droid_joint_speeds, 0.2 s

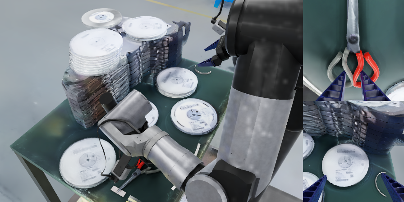R joints 49 -21 13 -143 -6 30 -88, 243 -229 147, 81 10 -58, 14 -99 3, 103. L joints -1 26 -8 -107 40 94 -4, 228 204 15, -5 -24 -97, 98 -21 0, 28. Camera -21 601 733, 37 -61 -70, -86 -51 -1

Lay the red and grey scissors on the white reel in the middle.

[0.00, 0.00, 0.00, 0.00, 0.00, 0.00, 0.00, 0.00, -0.01, 0.05, -0.05, 0.00, 0.05, -0.03, -0.05, 0.87]
